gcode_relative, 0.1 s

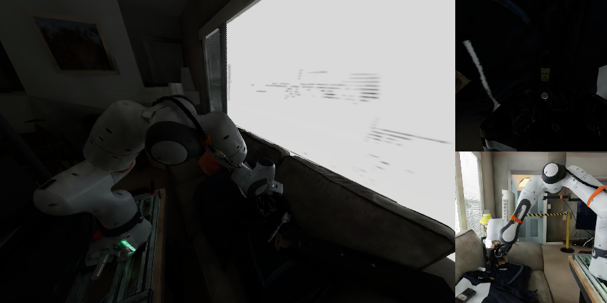R 643 -45 142, 14 5 -99, -5 100 4, 40. Camera 270 -455 794, 31 82 -48, 93 -36 0

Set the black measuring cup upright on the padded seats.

G91 G1 X0.4 Y0.2 Z-4.2 A0.0 B0.0 C-0.1 S39.9
